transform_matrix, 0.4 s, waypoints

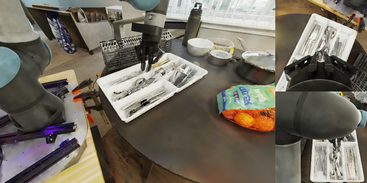R 438 -41 116, -28 -14 -95, -47 88 1, 17. Camera 206 -394 382, 33 63 -70, 87 -49 -3
matrix: -0.835 -0.472 -0.282 0.438 -0.450 0.882 -0.143 -0.041 0.316 0.008 -0.949 0.116; gripper: 0.017

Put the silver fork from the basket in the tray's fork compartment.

matrix: -0.812 -0.570 -0.128 0.438 -0.563 0.822 -0.085 -0.043 0.154 0.003 -0.988 0.145
